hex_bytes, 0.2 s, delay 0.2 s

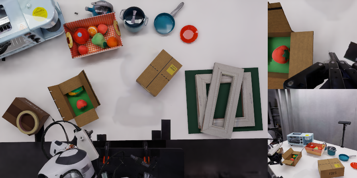R -193 1060 -152, 28 89 36, 45 21 -87, 0. Camera 1165, 2 100 6, 100 -2 0

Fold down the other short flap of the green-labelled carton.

8007D98CF8097FB810FFF
